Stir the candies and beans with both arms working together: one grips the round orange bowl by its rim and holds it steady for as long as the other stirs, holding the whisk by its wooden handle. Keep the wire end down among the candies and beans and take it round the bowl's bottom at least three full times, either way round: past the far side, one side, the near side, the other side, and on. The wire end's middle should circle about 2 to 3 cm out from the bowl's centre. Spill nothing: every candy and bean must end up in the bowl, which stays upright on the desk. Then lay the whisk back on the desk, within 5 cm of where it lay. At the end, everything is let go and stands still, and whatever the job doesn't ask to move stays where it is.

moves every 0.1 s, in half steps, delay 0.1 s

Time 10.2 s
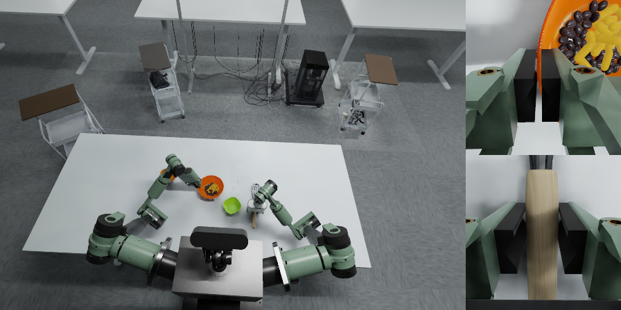C556 R536842381503598517599499490021e587808342 L451834416529596504596471496003e391800363

R476430503503508512490
R448426504501518524490
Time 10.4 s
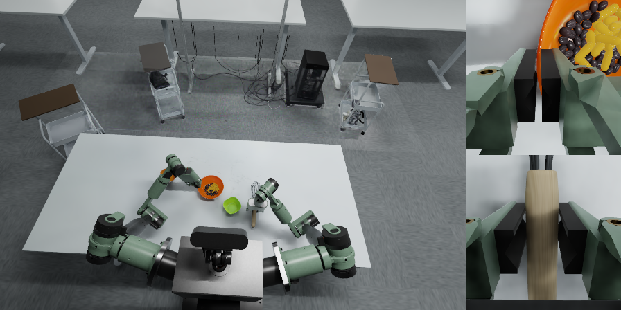C556 R533834381499598518599503487021e583806345 L451834416529596504596471496003e391800363

R422426507500528536490
R410432512498532542490
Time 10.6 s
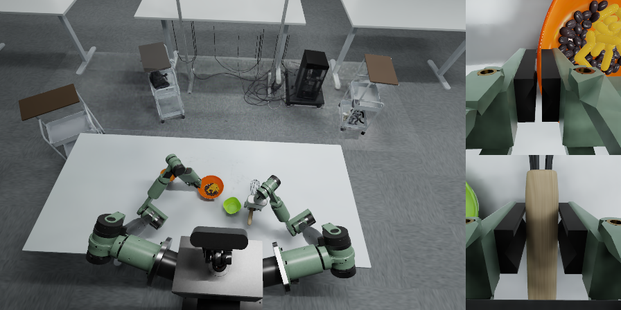C556 R528828381492598518597512479021e578805345 L451834416529596504596471496003e391800363

R409438514496534544490
R411442516492534544490e463494490
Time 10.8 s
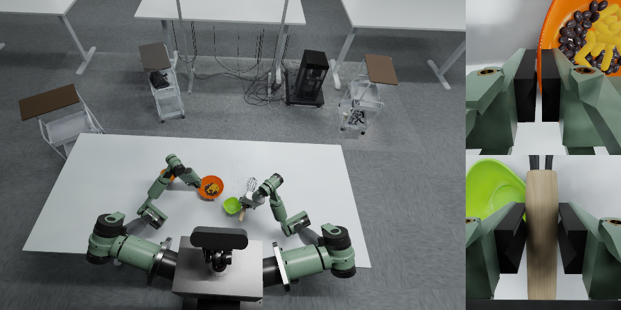C556 R518821383478596519590528467021e572804344 L451834416529596504596471496003e391800363

R413442518490532544490e474494491
R419442522488530547490
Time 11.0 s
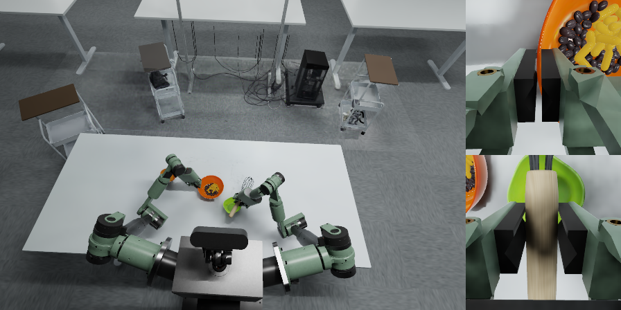C556 R506813386461590521575544451021e566804341 L451834416529596504596471496003e391800363

R419440524484530549490
R429438527480528547490e479498487
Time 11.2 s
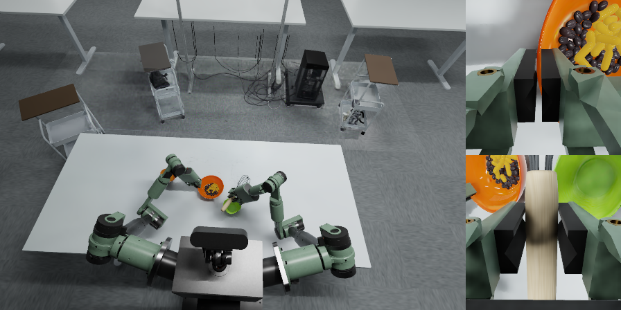C556 R499808388451584521564552443021e563803340 L451834416529596504596471496003e391800363

R435436529478528547490e492498494
R447436534476526547490
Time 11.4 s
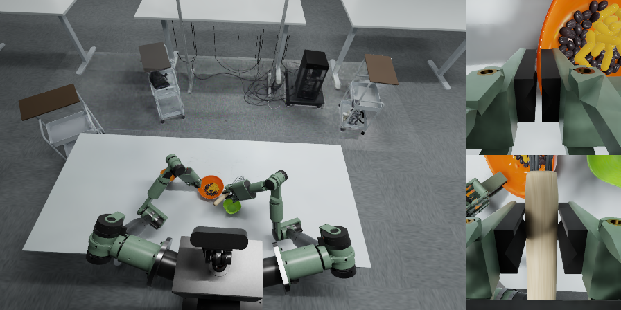C556 R491801390438576521547557432021e560803338 L451834416529596504596471496003e391800363

R456436536472524549490
R464438538468520549490e494500490
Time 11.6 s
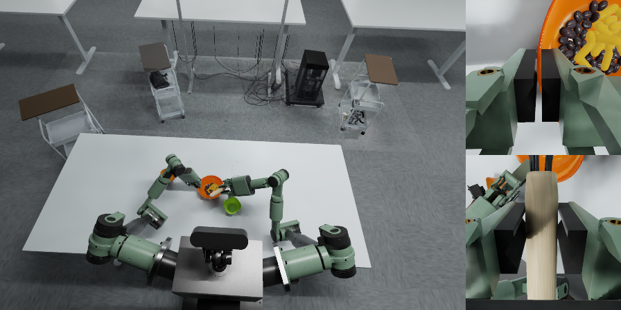C556 R486794395428566521529557423021e558803336 L451834416529596504596471496003e391800363

R472438539468518549490e506502498
R484446547466516548490
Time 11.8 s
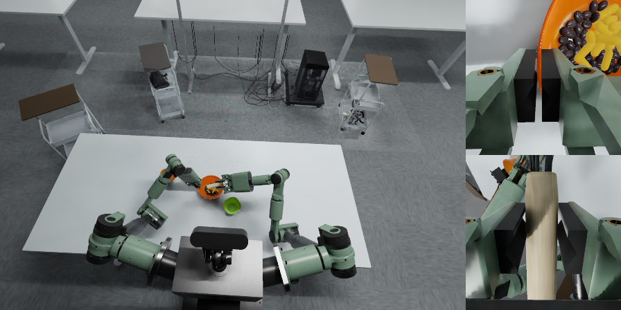C556 R482786400416550519509548413021e557802335 L451834416529596504596471496003e391800363

R488452547462512548490
R492458548462508550490e506502500
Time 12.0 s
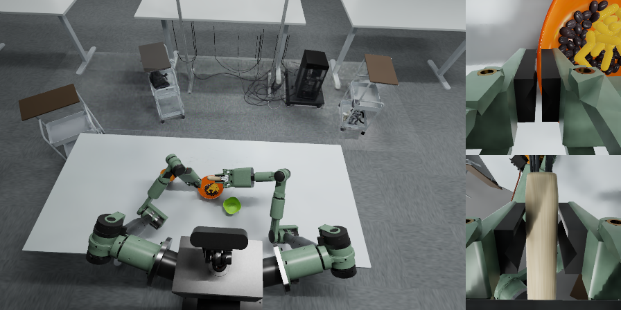C556 R480782404410540518499539408021e556802335 L451834416529596504596471496003e391800363

R494466548460506550490e518506503
R480492549462502544490
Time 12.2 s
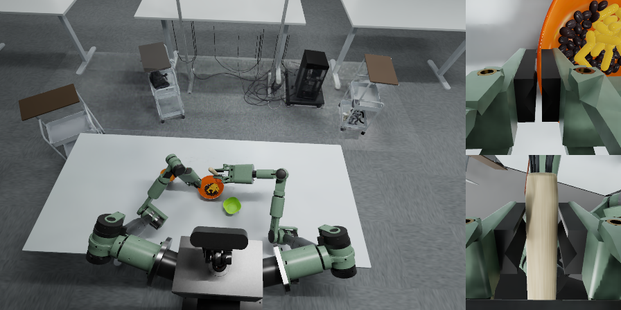C556 R479777409404524515491524403021e556802334 L451834416529596504596471496003e391800363

R462512550464500542490
R453548528477500525490e506508490
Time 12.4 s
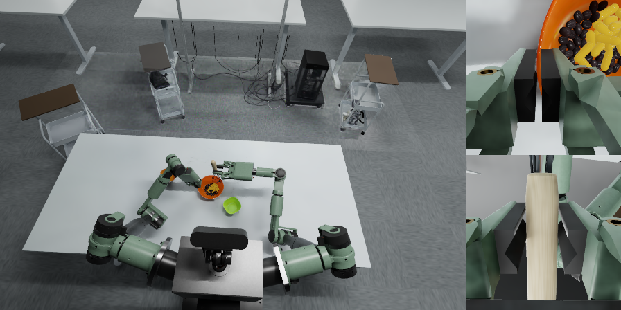C556 R475778416401507513487504401021e556802334 L451834416529596504596471496003e391800363

R450576508492500508490e521518483
R472570501
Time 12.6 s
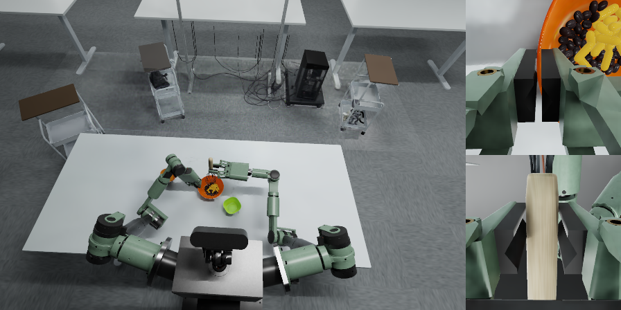C556 R469786417401504513487501401021e556803332 L451834416529596504596471496003e391800363

R490552500
R498532500e530514501
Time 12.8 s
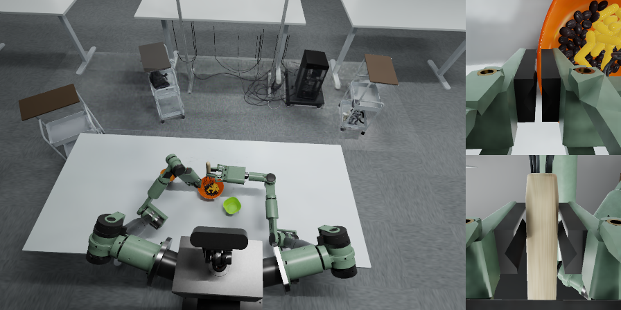C556 R468791417401503512488501401021e558805331 L451834416529596504596471496003e391800363

R500518500e538516504
R502508500
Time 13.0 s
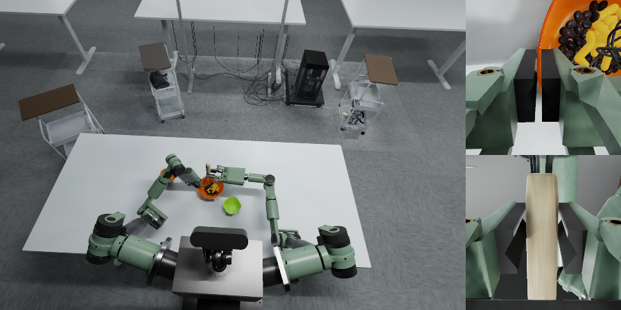C556 R468793417401503513487501401021e561806331 L451834416529596504596471496003e391800363

hold
hold
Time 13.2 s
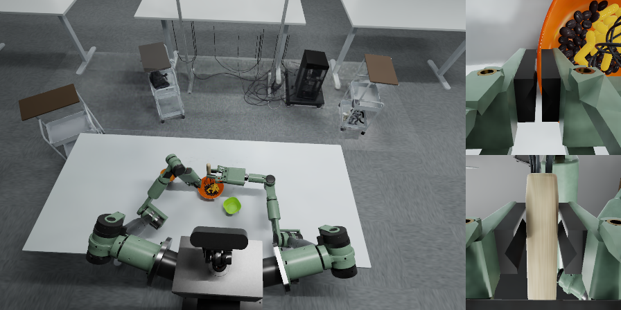C556 R468794417401504513487500401021e562806331 L451834416529596504596471496003e391800363

hold
R502506492
R501512482
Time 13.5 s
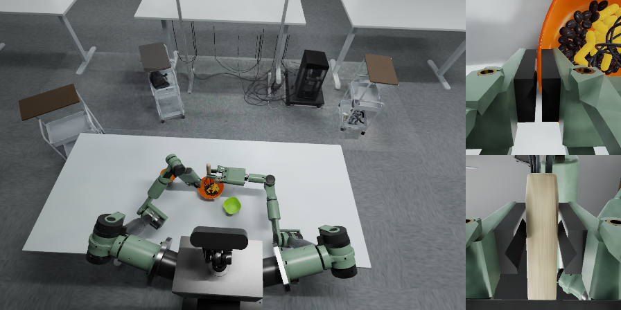C556 R469794416401504513487500401021e562807330 L451834416529596504596471496003e391800363

R491518480e525514487
R481520483e530514493
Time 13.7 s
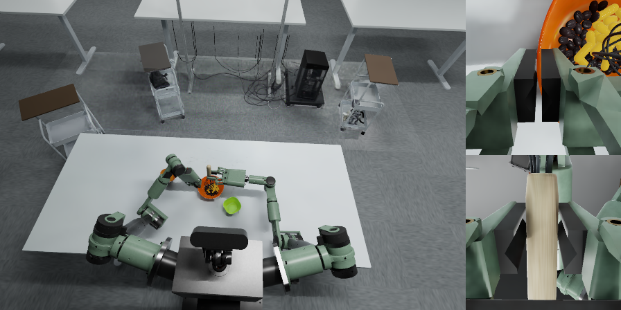C556 R467795414401503512488501401021e564808329 L451834416529596504596471496003e391800363

R480522501
R481518519
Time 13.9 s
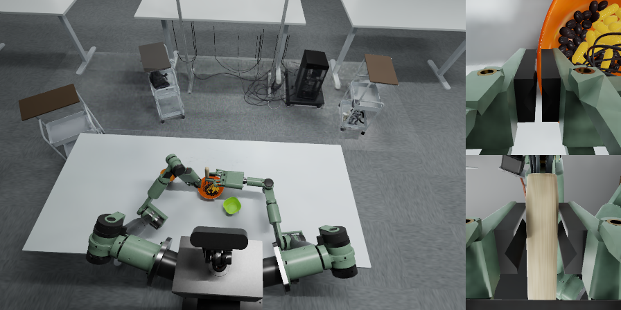C556 R465799413401504513487500401021e565808329 L451834416529596504596471496003e391800363

R495508530
R510500536e534494543
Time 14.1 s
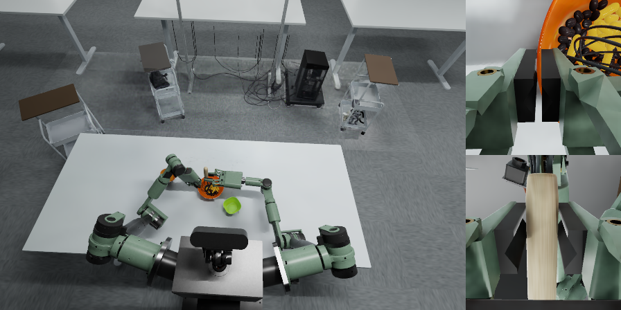C556 R464800416401503512488499401021e566808331 L451834417529596504596471496003e391800363

R523498531e546500538
R535500522
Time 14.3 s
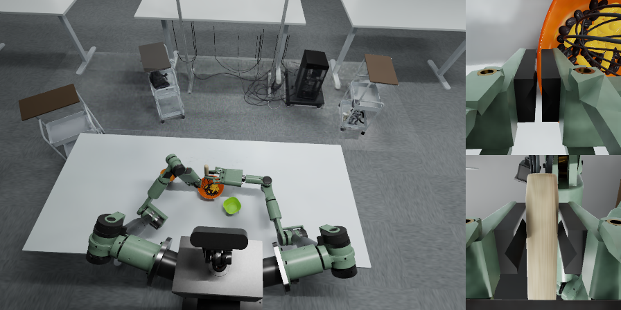C556 R466799420401503513487499401021e570807335 L451834417529596504596471496003e391800363

R538498508
R540496498
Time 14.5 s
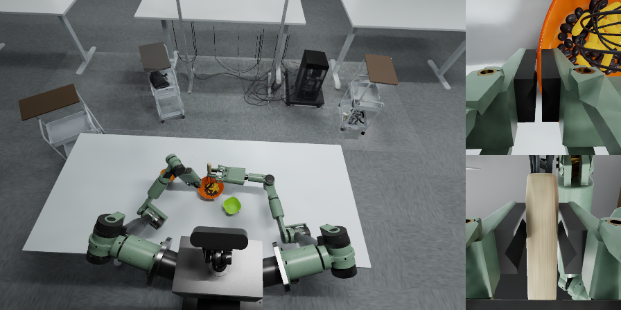C556 R469799421401503513487500401021e572808336 L451834417529596504596471496003e391800363

R535498484
R529498473e535516480
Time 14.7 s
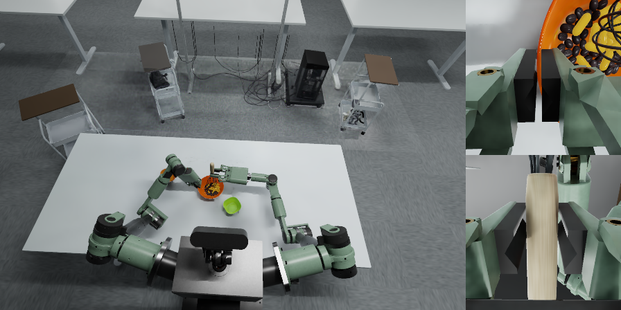C556 R473798421401503513487500401021e575809335 L451834417529596504596471496003e391800363

R514498465e531516475
R504500460
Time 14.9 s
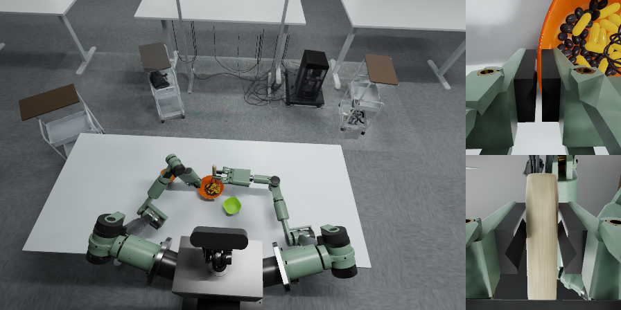C556 R477798416401503513487500401021e578811332 L451834417529596504596471496003e391800363

R490502462
R478504467
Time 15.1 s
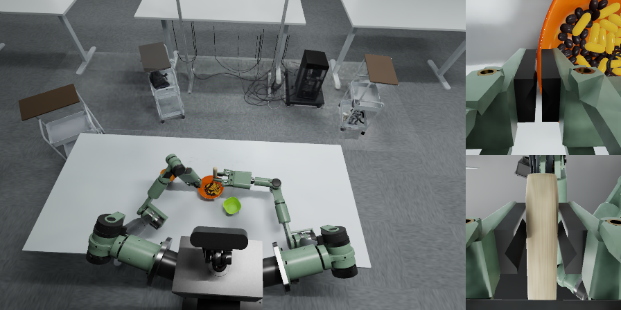C556 R476798413401503513487500401021e579812329 L451834417529596504596471496003e391800363

R469502477
R461502488e500500502
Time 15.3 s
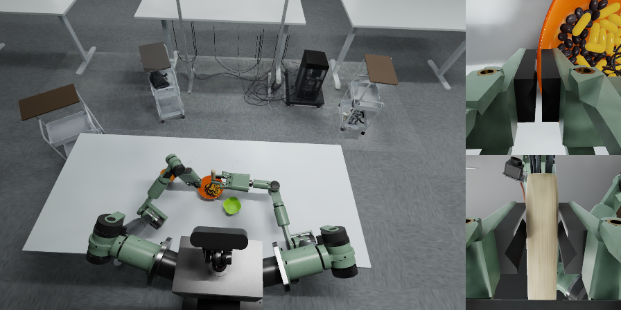C556 R473798410401504513487500401021e578813327 L451834417529596504596471496003e391800363

R460502504e503496516
R465504514
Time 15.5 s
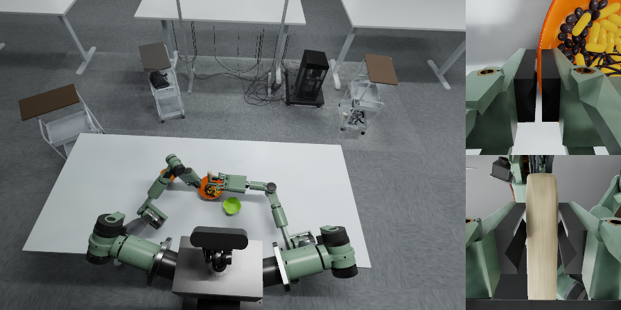C556 R468799409401504513487500401021e577812327 L451834417529596504596471496003e391800363

R473502525
R479502533
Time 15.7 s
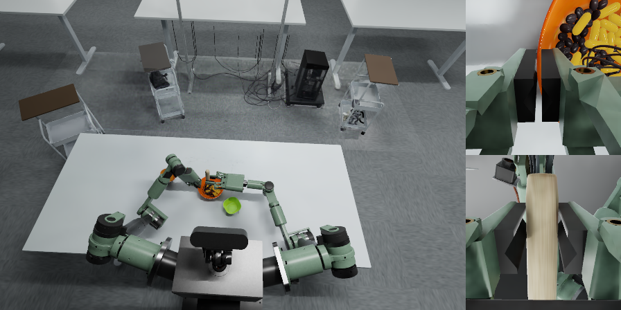C556 R466800411401504513487500401021e576811329 L451834417529596504596471496003e391800363

R494500538
R506498540e516486543
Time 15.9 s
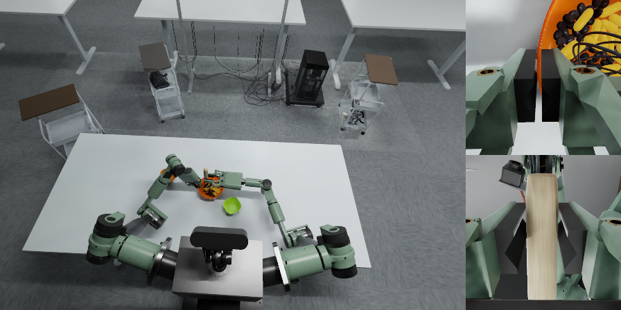C556 R464800414401504513487500401021e575810333 L451834417529596504596471496003e391800363

R517498531e526490537
R529496527
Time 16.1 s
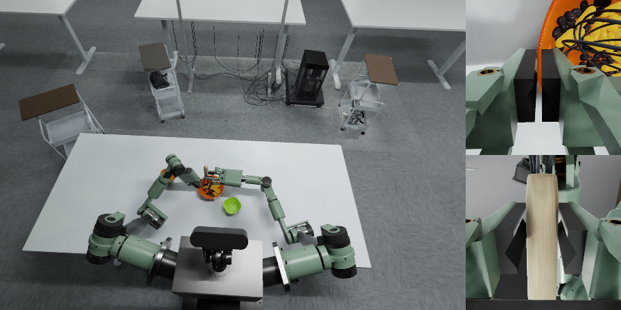C556 R465800419401503513487499401021e576809336 L451834417529596504596471496003e391800363

R535496512
R538498502
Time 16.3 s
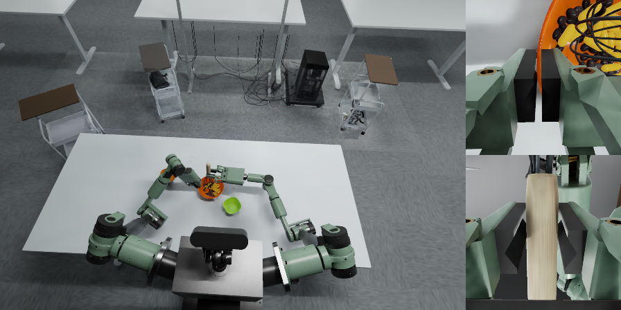C556 R469799422401503513487500401021e580808339 L451834417529596505596471496003e391800363

R538498488
R533498476
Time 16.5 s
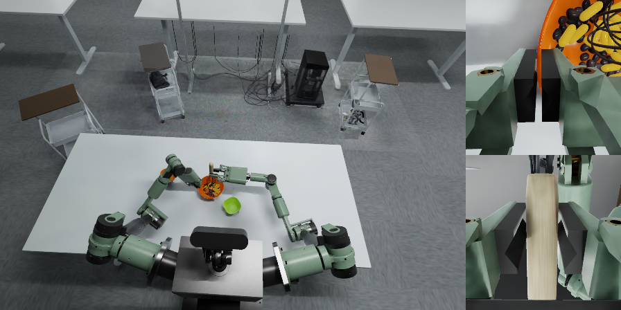C556 R473799421401504513487500401021e582809337 L451834417529596505596471496003e391800363

R521498469
R508498464
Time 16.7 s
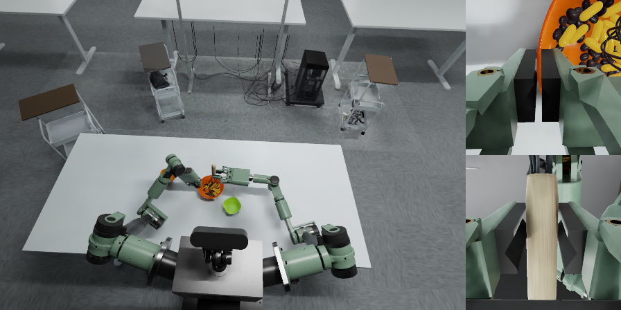C556 R476798417401503513487500401021e584811335 L451834417529596505596471496003e391800363

R494502462
R484502465
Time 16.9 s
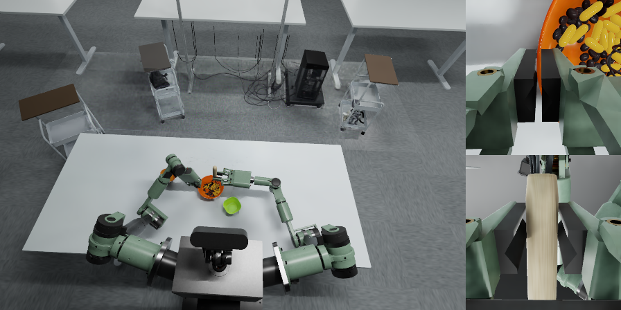C556 R476798414401503513487500401021e585812332 L451834417529596505596471496003e391800363

R473502473
R465504484e492502494
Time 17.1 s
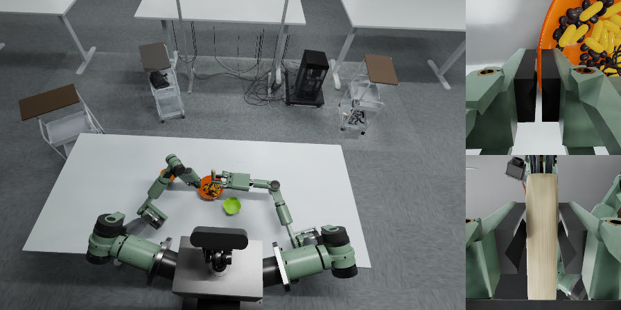C556 R474798411401504513487500401021e584813329 L451834417529596505596471496003e391800363

R462502496e490496508
R460502508
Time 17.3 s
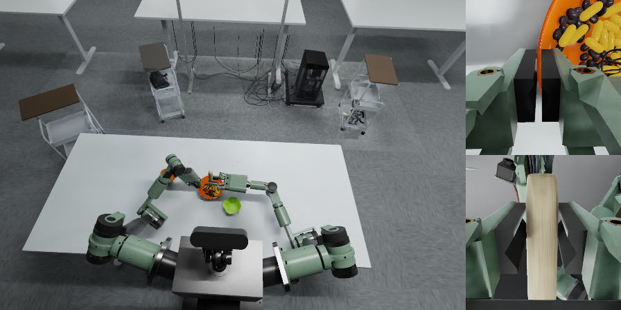C556 R470799409401504513487500401021e583813329 L451834417529596505596471496003e391800363

R467502522
R475502531
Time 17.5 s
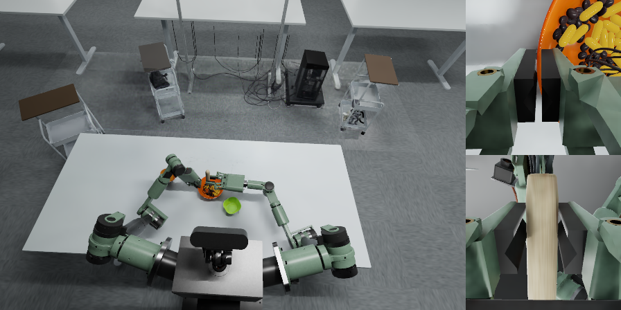C556 R465800411401504513487500401021e580812331 L451834417529596505596471496003e391800363

R490500537
R500500538
